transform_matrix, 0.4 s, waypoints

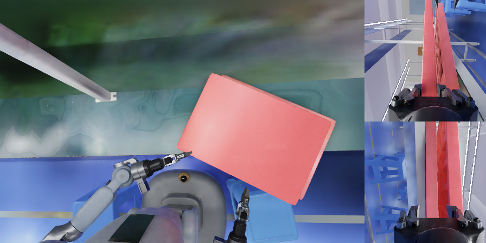R 144 -333 14, 98 -20 0, 0 0 100, 54. L 292 -107 68, 35 -94 1, 0 -1 -100, 30. Camera 298 -200 1008, 13 13 -98, 2 -99 -13
right matrix: 0.202 -0.003 0.979 0.144 0.979 0.000 -0.202 -0.333 0.001 1.000 0.003 0.014; gripper: 0.054
left matrix: -0.938 0.002 0.346 0.292 -0.346 -0.007 -0.938 -0.107 0.000 -1.000 0.007 0.068; gripper: 0.030

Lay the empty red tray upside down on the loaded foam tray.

right matrix: 0.205 -0.002 0.979 0.143 0.979 0.000 -0.205 -0.335 0.001 1.000 0.002 0.013; gripper: 0.085
left matrix: -0.938 0.002 0.346 0.293 -0.346 -0.007 -0.938 -0.111 0.000 -1.000 0.008 0.068; gripper: 0.000
